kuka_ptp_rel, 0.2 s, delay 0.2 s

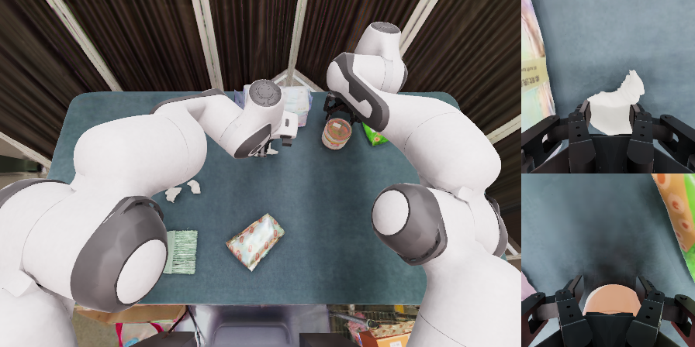R joints -17 66 25 -53 -19 106 -22, 742 -292 31, -16 9 -98, -36 -93 -2, 60. L joints -9 45 -18 -95 27 145 8, 651 -42 31, 16 -1 -99, -98 9 -16, 42. Camera 221 -28 833, 38 0 -93, 1 -100 1

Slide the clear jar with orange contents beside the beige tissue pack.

R: PTP_REL {A1 -2.67, A2 -6.91, A3 0.57, A4 -13.04, A5 0.21, A6 5.63, A7 1.65}
L: PTP_REL {A1 1.77, A2 -3.68, A3 -1.76, A4 -1.50, A5 -1.05, A6 -2.33, A7 1.10}
L: GRIP(2.3)
